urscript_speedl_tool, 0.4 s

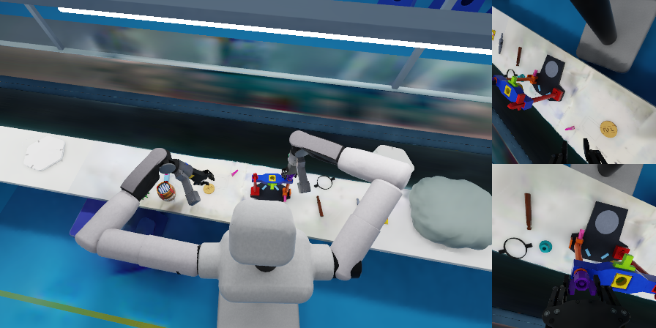R 177 1081 516, -2 100 0, -99 -2 -17, 41. L -187 1053 482, 48 87 11, -80 49 -35, 27. Camera 1297, -2 88 47, 100 2 0

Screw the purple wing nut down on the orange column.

speedl(in_tool([0.001, 0.001, 0.004, 0.02, -0.01, 1.58]), a=5) # right
rq_move(255) # right
speedl(in_tool([0.000, 0.000, 0.000, 0.00, 0.00, 0.00]), a=5) # left
rq_move(154) # left
